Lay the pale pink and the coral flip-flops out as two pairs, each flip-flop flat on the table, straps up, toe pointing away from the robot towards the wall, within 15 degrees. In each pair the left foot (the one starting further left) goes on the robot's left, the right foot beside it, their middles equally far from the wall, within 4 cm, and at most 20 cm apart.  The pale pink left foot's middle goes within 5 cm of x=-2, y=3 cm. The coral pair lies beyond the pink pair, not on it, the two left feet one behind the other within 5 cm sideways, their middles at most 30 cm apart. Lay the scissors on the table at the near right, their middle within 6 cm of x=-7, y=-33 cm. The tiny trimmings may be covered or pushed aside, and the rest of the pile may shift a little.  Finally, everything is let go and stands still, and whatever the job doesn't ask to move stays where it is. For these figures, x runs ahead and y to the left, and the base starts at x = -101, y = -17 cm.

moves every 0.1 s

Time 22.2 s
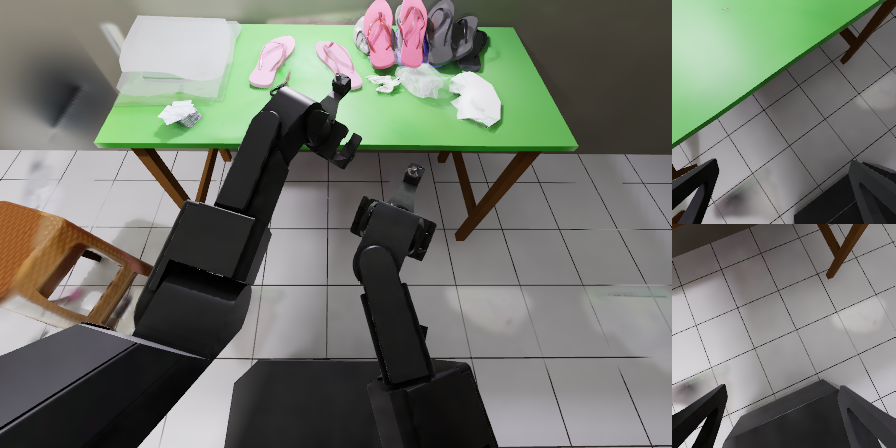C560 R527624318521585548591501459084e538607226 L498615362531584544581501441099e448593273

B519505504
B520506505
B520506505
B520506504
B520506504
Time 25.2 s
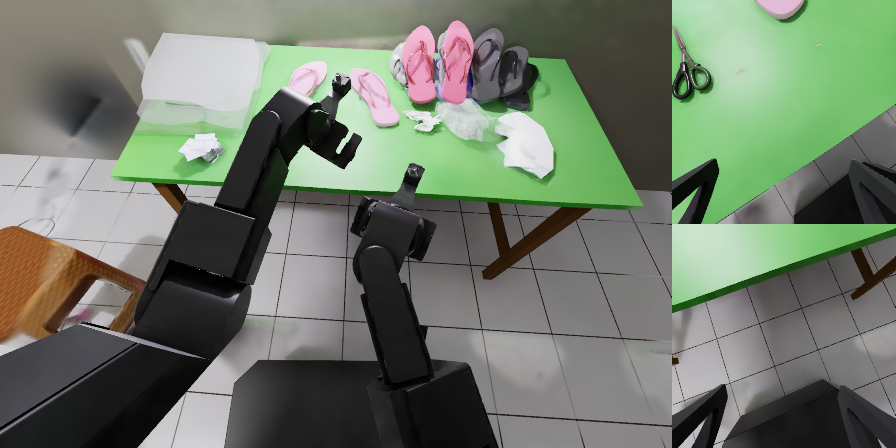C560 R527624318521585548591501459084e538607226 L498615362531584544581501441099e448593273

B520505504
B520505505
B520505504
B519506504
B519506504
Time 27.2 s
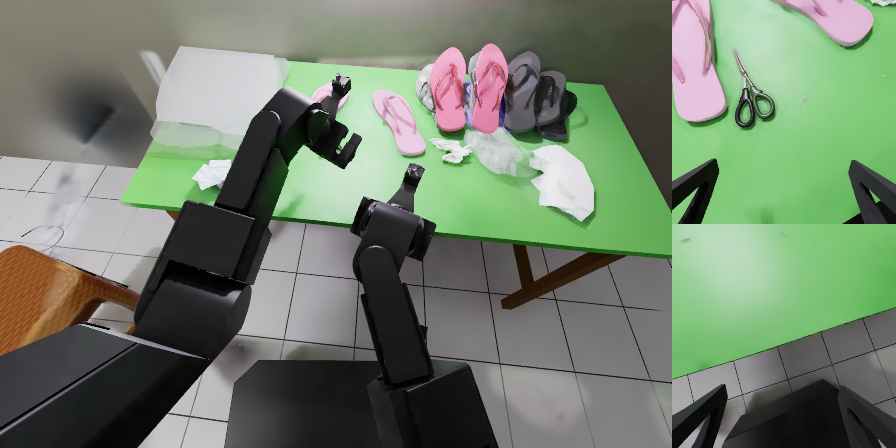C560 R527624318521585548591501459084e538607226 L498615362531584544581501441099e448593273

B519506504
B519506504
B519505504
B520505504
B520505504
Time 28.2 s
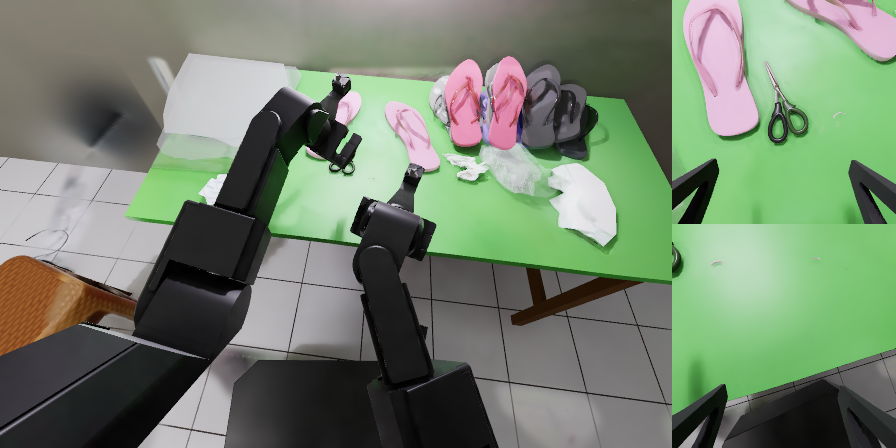C560 R527624318521585548591501459084e538607226 L498615362531584544581501441099e448593273

B520505504
B520505504
B520505504
B520505504
B520505504
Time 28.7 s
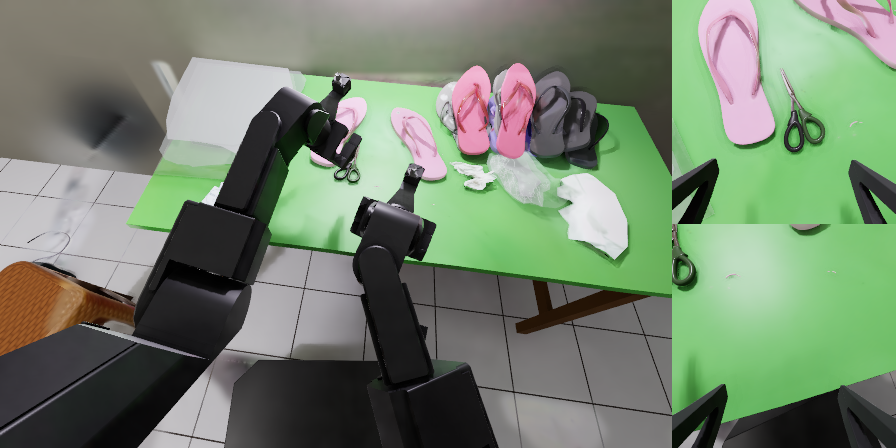C560 R527624318521585548591501459084e538607226 L498615362531584544581501441099e448593273

B520506505
B520506505
B520506505
B520506504
B520505504
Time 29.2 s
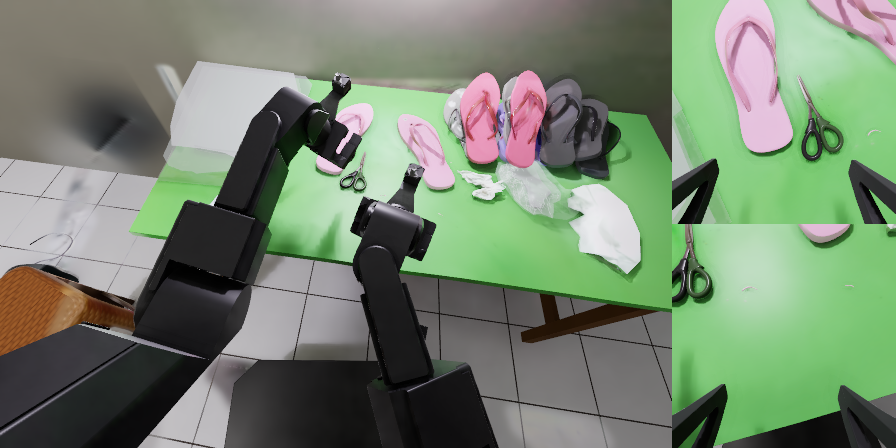C560 R527624318521585548591501459084e538607226 L498615362531584544581501441099e448593273

B520505504
B520505504
B520505504
B520506504
B520506504
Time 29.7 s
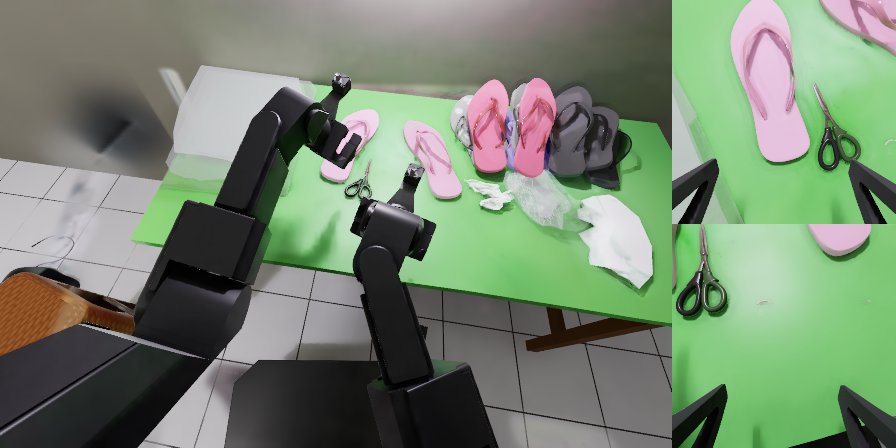C560 R527624318521585548591501459084e538607226 L498615362531584544581501441099e448593273

B520506504
B520505505
B520505505
B519505504
B519505504
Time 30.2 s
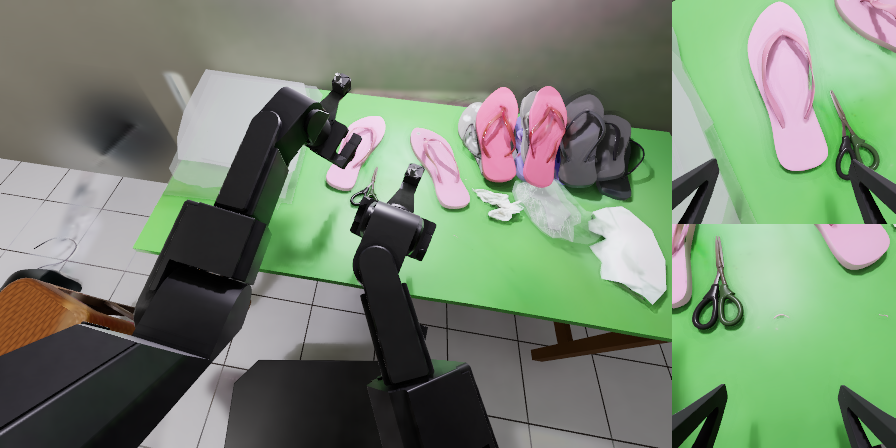C560 R527624318521585548591501459084e538607226 L498615362531584544581501441099e448593273

B520506504
B520506504
B520506505
B520505505
B520505504
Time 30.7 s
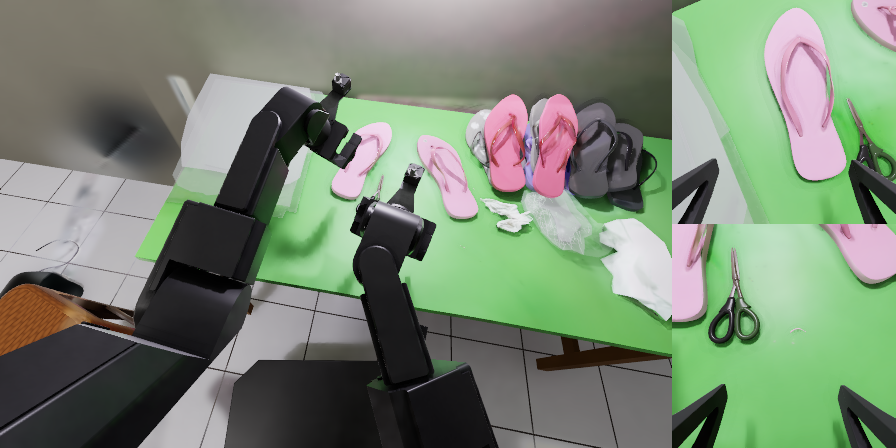C560 R527624318521585548591501459084e538607226 L498615362531584544581501441099e448593273

B520505504
B520505504
B520506504
B520506504
B520506504
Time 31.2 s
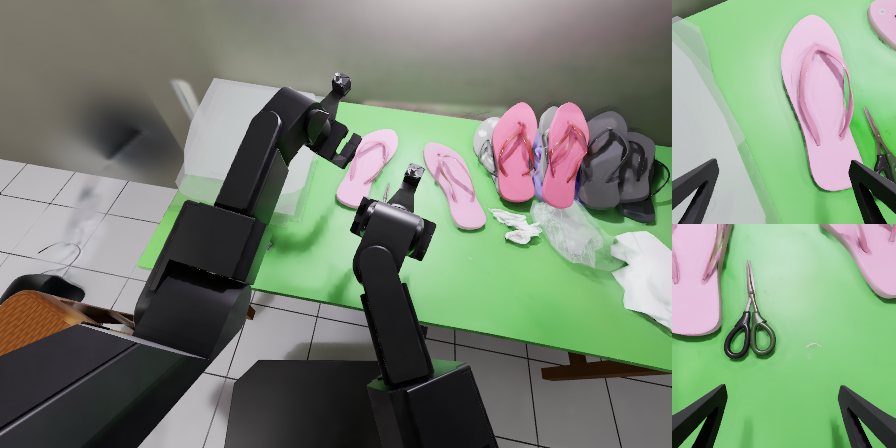C560 R527624318521585548591501459084e538607226 L498615362531584544581501441099e448593273

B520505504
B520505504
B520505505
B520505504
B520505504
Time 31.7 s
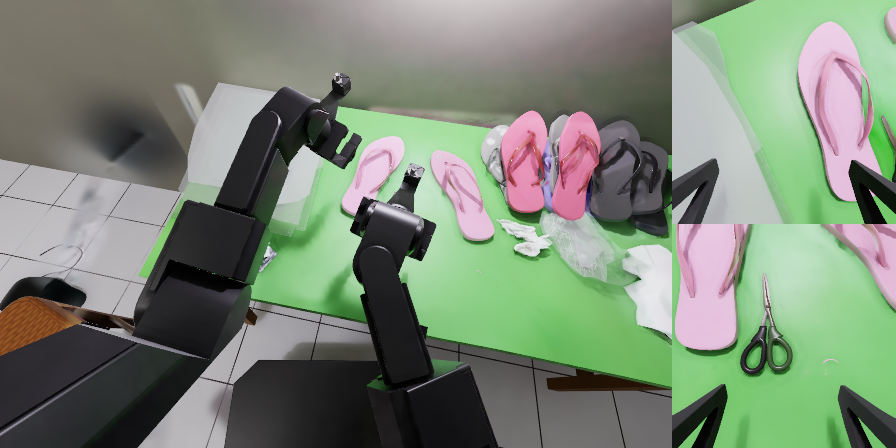C560 R527624318521585548591501459084e538607226 L498615362531584544581501441099e448593272

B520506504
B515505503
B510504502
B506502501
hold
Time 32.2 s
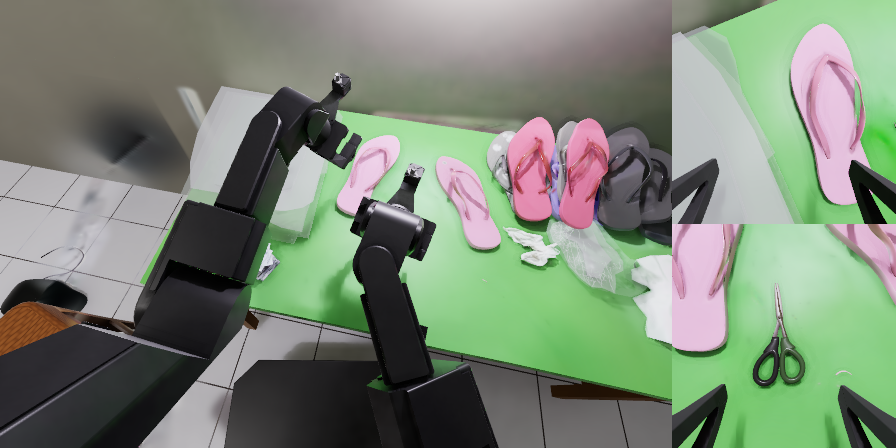C560 R527624318521585548591501459084e538607226 L498615362531584544581501441099e448593273

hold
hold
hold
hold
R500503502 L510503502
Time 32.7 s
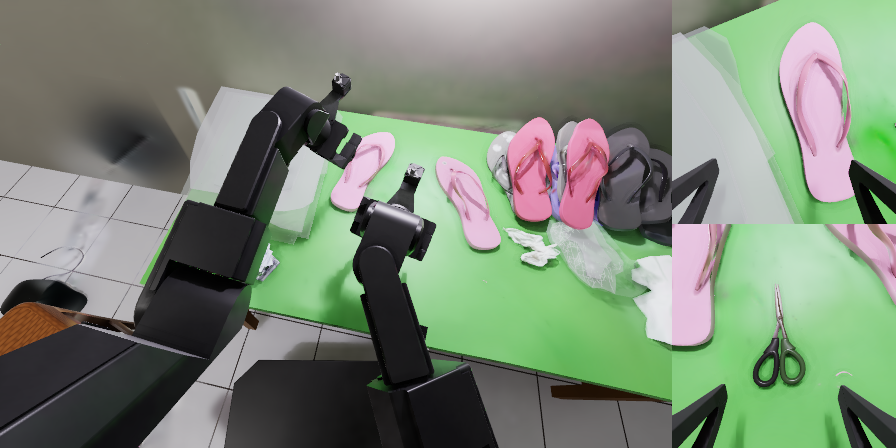C560 R527624318521585548591501459084e539607226 L498616362531584544581501441099e449592273

R500507505498500501500 L520507505
R500515506496500502500e519501517 L540513509
R502518508496500502500e524501522 L554515512499502499500
R506517508498497497500 L549524514498503499500e523479526
R502517503 L535533515e517476528
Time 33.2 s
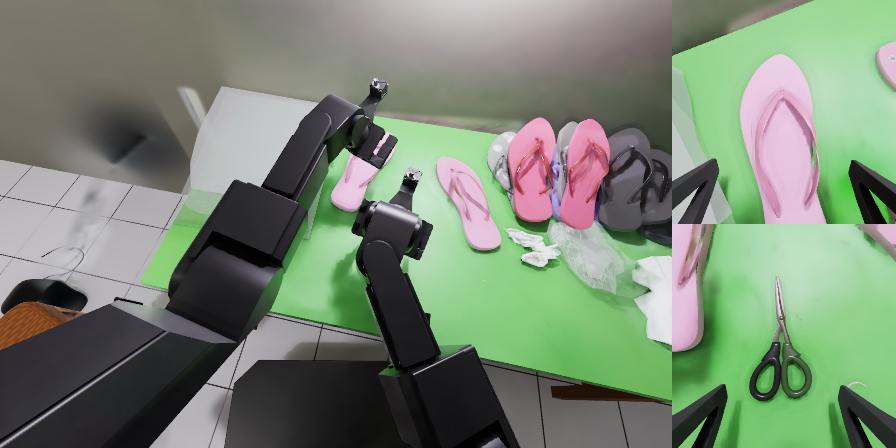C560 R528631320519588544591501459084e545607231 L518622368535582545580499440099e459587280

R498514501e514500509 L514536513497501503500
R499512500e518500511 L507534509497499502500
R504509503500498497500 L508524505
R503508502 L507517504
R500504501 L504507503e503487511
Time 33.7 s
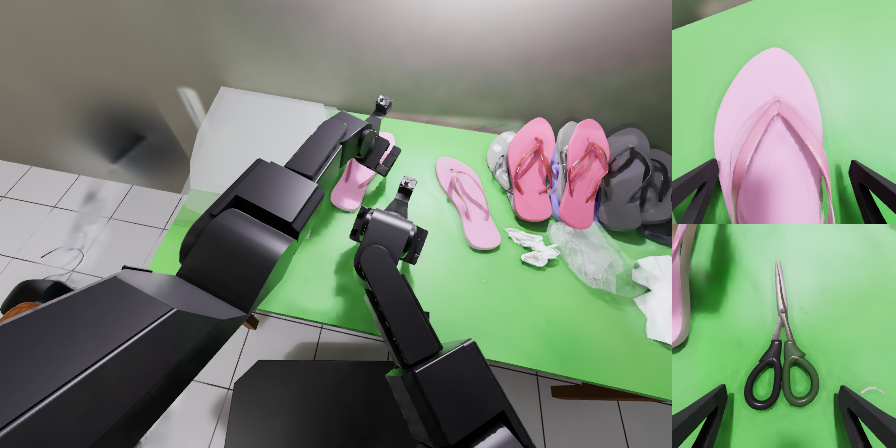C560 R527636320519588543591501459084e549607233 L522634373534583544581498441099e463580287

Re508499507 L501502501e500491508
Re508499507
R502499503 L496499503
R502500503 L496499503
R501500502 L496499503
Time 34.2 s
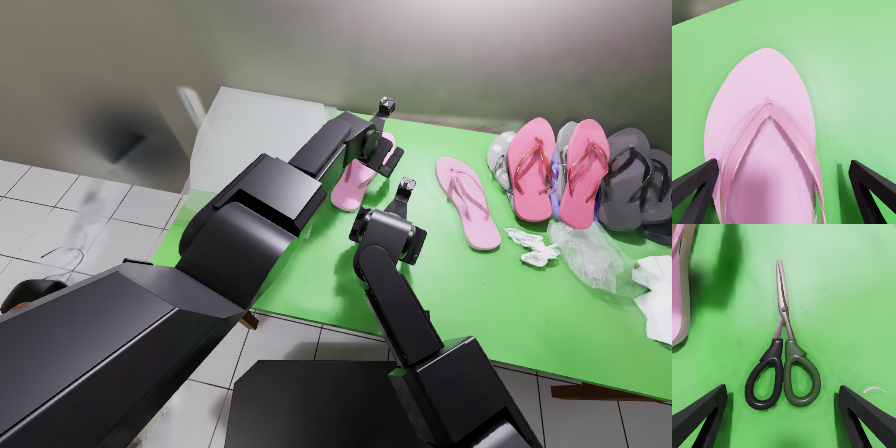C560 R527637320519588543591501459084e550607234 L523635372534584543580498440099e463579289

R501499502 L497499502
R501499501 L497500501
hold
hold
hold
hold
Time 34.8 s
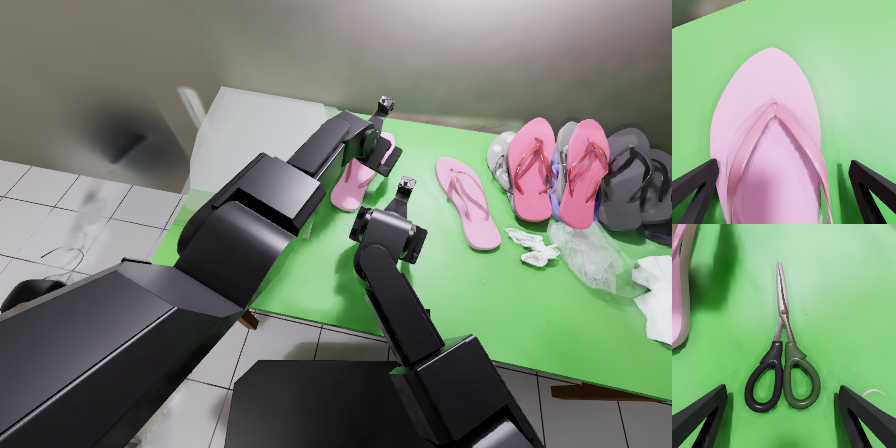C560 R527636320519588543591500459084e551607235 L523635373534584543580499440099e463579289

R500503500500500500493 L500499500500500500460
R501507501500501500493 L500499500500500500460
R501509500500501500495 L500499500500500500460
R501508499e511498508 L501499499499501500460
R500504499e511498508 L502499499499501500460
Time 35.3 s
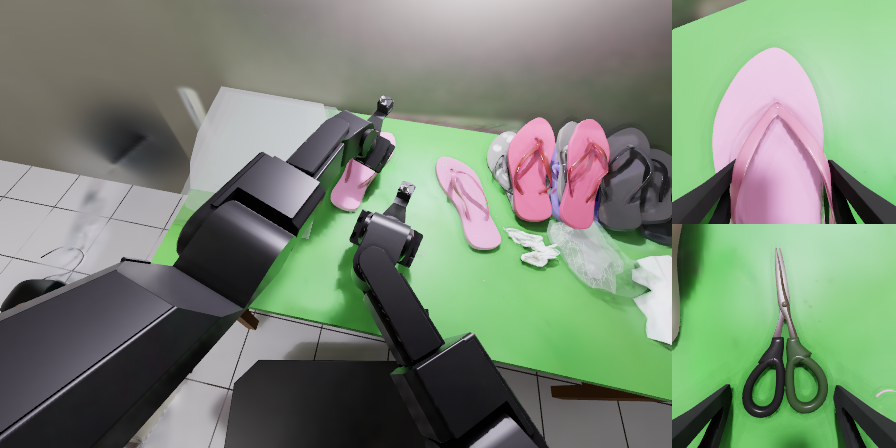C560 R527640320518588543591502458077e552607235 L522635373534584543580499440065e462579289

R503499502500498498500 L501499500500500500460
L501499500500500500460
L502499500
L502499500
hold
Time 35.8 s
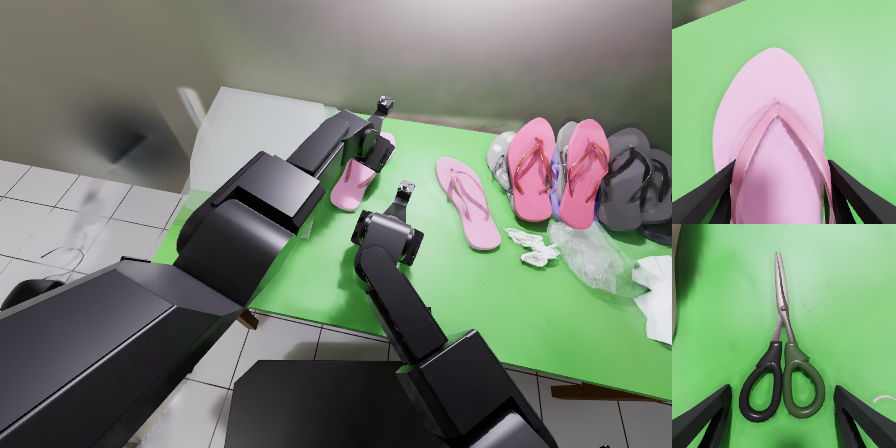C560 R527640320519588543591501459077e554607237 L522635373534584543580499440064e462578289

hold
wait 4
R499499500500500500460
R499500500500500500460
R500500500500500500460
R500499500500500500460
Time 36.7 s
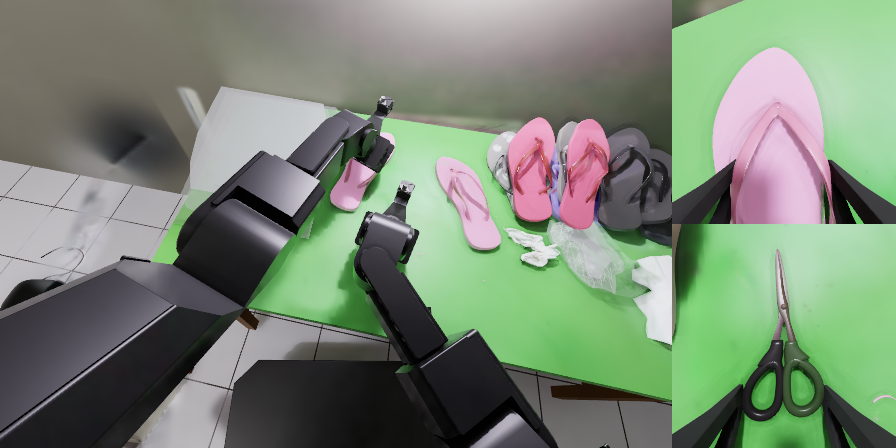C560 R527640320518588543591501459058e554607237 L522635373533584543580499440064e462578290

R500499500500500500460
R500499500500500500460
R502488498 L500490500
R504476497 L500482499
R522471487 L501473492
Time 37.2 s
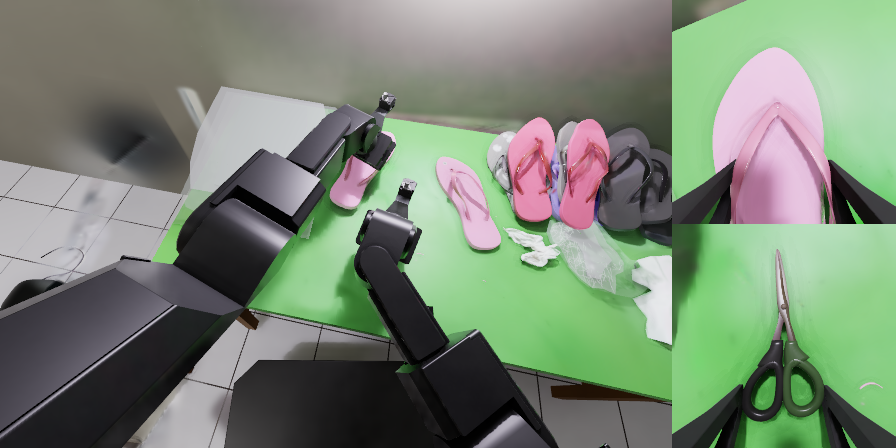C560 R528636318518590540591500459058e556607235 L522632372531586541580500439064e462579288

R542473476504500500490 L502468485502498498490
R561484463503501498490 L501474468503495497490
R563494456 L501478456503494497490e485533462
R563494458 L503484448503493498490e486532458
R564492460e549484445 L503486448504494499490
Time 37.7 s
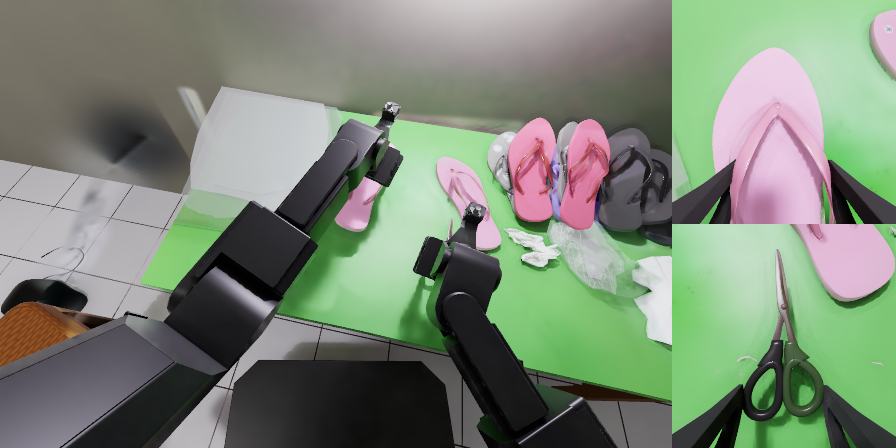C560 R554632301518589542591500459058e579604217 L521625353526586543586500450064e458592273

R564492459e547478444 L507487446504493498490
R562494457 L507491444503493498490
R564493459 L508492443501493497490e497518461
R564492459 L509491444502493497490e497514464
R560494461 L507492451503497499490
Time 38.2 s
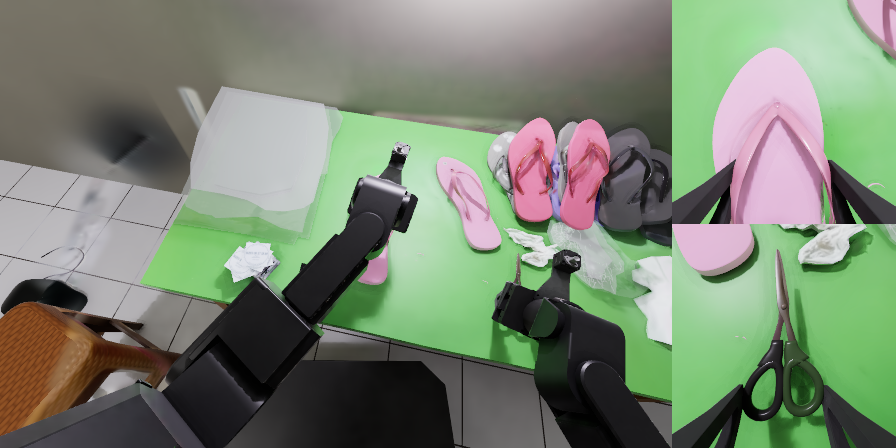C560 R583632281517589543591502459058e600590192 L524625327519586548593501463064e458602255

R558497462 L502498455501497498490
R543505473 L498504470
R530510482 L500507478e491503487
R513510492 L497504490e491500498
R511507493 L497499496
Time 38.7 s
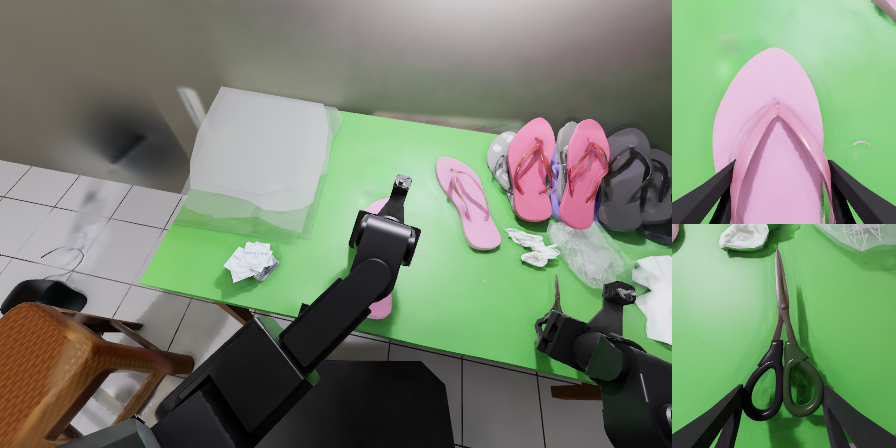C560 R596634272518588544591502459058e607579179 L524629316517586548594501465064e457605246

R505503495 L499494500
R504501497 L499494500
R504501497 L499494500
R504501497 L499496500
R504501497 L499498499
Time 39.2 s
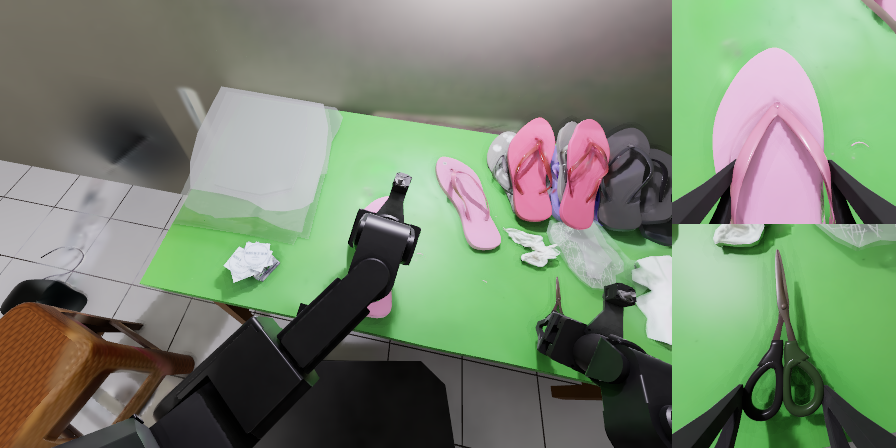C560 R597635272518588544591501459058e607578179 L524627316518585549594500465064e456605246

R503501498
hold
hold
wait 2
R500503500 L500510500499499500490
R501507500 L500521500499498501490
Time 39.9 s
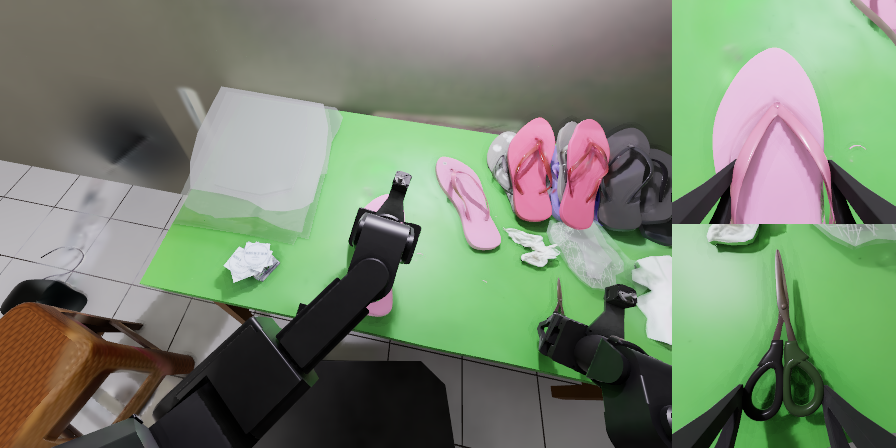C560 R598635271519588543591501459058e607578179 L524627317519584551594499466064e456605246

R500509499 L499527498497498502490
R499509500 L499529495496499502490e497499501
R497506500 L500518497e497498503
R496503500 L499510498499501503490
R495501501 L497504502
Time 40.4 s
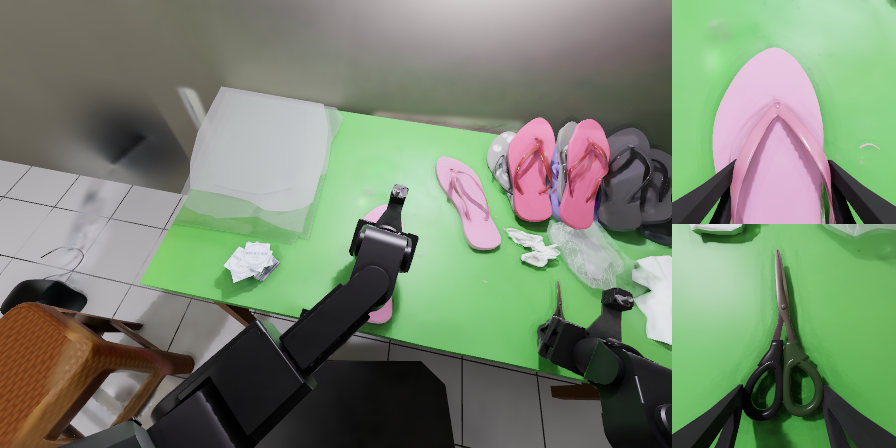C560 R599638271520588543591499459058e607578179 L524634315519585549594498467064e456605245

R495500501 L497504502
R495500501 L498504502
R496500501 L498504502
R496500501 L498504502
R497499501 L498503502
R498499501 L499502501
R499499502 L499502500
